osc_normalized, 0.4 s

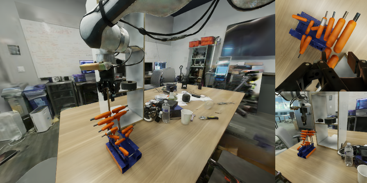R 620 227 326, -9 5 -99, 83 55 -5, 43. Camera 159 370 501, 78 -56 -28, -58 -81 -1

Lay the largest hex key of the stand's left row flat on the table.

[0.025, 0.161, -0.112, -0.119, 0.076, -0.431, 0.01]
